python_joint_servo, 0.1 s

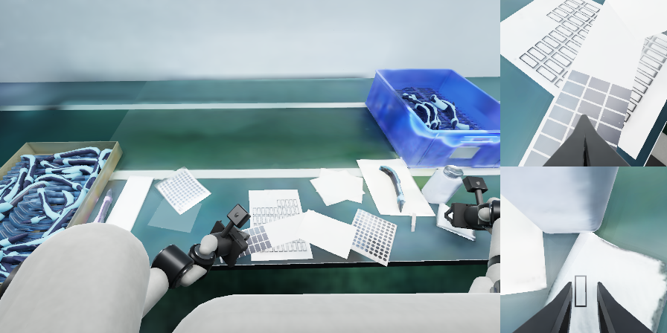R joints -3 22 35 -74 -11 40 -40, 495 -548 19, 59 -9 -80, -17 -99 -1, 21. L joints 19 50 -23 -124 11 20 -18, 417 74 36, 52 -62 -59, -77 -64 -1, 0. Torso joints 683. Base. Camera 63 62 653, 72 0 -70, 0 -100 -1
right.servo_j([-0.048, 0.382, 0.615, -1.294, -0.187, 0.696, -0.691])
right.gripper.move(0.021)
left.servo_j([0.325, 0.872, -0.394, -2.170, 0.184, 0.356, -0.318])
left.gripper.move(0.000)
torso.move(0.683)
base.move(0.000, 0.000, 0.000)

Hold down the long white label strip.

right.servo_j([-0.034, 0.381, 0.619, -1.340, -0.187, 0.729, -0.691])
base.move(0.000, 0.000, -0.001)
